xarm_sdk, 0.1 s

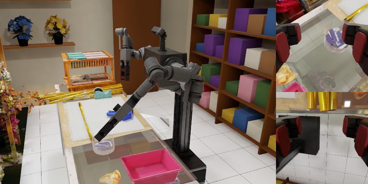R 245 -457 123, 10 21 -97, 2 -98 -21, 106. L 674 556 167, 50 -41 -76, -64 -77 0, 106. Base. Head 0 50. Camera 908 1748 832, -32 -88 -34, -94 34 0
right.set_servo_cartesian([245.4, -456.9, 123.2, -167.8, -6.1, 0.1])
right.set_gripper_position(850)
left.set_servo_cartesian([674.5, 556.5, 167.0, -179.8, -40.2, -39.7])
left.set_gripper_position(850)
base.move(0.0, 0.0, 0.0)
head.move(0.0, 50.0)

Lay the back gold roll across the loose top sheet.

right.set_servo_cartesian([247.6, -457.0, 122.2, -167.3, -6.0, -0.3])
left.set_servo_cartesian([674.6, 556.6, 166.9, -179.7, -40.3, -39.7])
head.move(0.0, 49.8)
